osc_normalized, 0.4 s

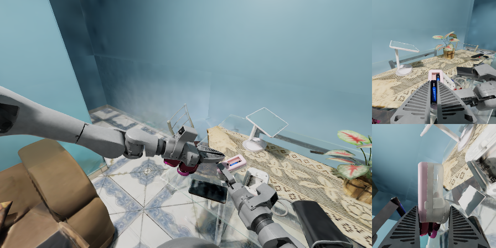R 335 -145 99, 95 22 -21, -10 -42 -90, 73. L 341 -121 188, 20 -91 -35, -98 -21 -2, 12. Base. Camera -119 24 604, 87 -1 -50, -1 -100 1

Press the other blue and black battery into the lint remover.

[0.000, 0.000, 0.000, 0.000, 0.000, 0.000, 0.34, 0.065, -0.292, 0.079, 0.001, -0.002, -0.015, 1.00, 0.000, 0.000, 0.000]
